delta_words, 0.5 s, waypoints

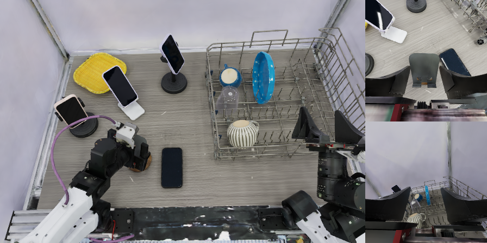R 320 572 342, 8 -44 89, 98 21 2, 87. L -187 859 390, 39 49 78, 90 -1 -44, 86. Camera 945, -3 87 50, 100 3 0

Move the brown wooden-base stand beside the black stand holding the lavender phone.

R right 0 L right 4 up 19 away 8 tipaway 3 tipright 1 open 1
